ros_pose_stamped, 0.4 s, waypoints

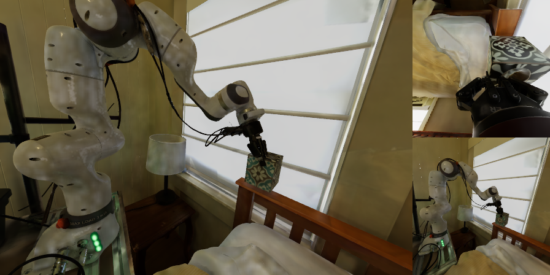R 541 -269 258, 5 -50 -87, 98 17 -5, 19. Camera 57 -511 450, 60 77 -22, 80 -60 8
pose: {position: {x: 0.5415, y: -0.2689, z: 0.2581}, orientation: {x: 0.616, y: 0.744, z: -0.182, w: 0.182}}
gripper: {position: 0.0192}

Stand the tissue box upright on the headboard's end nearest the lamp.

pose: {position: {x: 0.5395, y: -0.2671, z: 0.2386}, orientation: {x: 0.616, y: 0.745, z: -0.183, w: 0.180}}
gripper: {position: 0.0004}
